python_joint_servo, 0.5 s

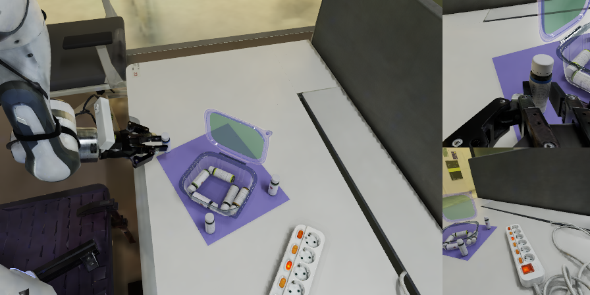R joints 43 28 26 -148 -117 104 -2, 329 357 94, 93 11 -35, 5 -99 -16, 23. Camera 358 -225 779, 15 60 -78, 97 -24 0
arm.servo_j([0.758, 0.495, 0.451, -2.579, -2.050, 1.809, -0.041])
arm.gripper.move(0.023)

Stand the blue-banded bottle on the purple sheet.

arm.servo_j([0.812, 0.644, 0.391, -2.527, -2.133, 1.718, -0.137])
arm.gripper.move(0.000)
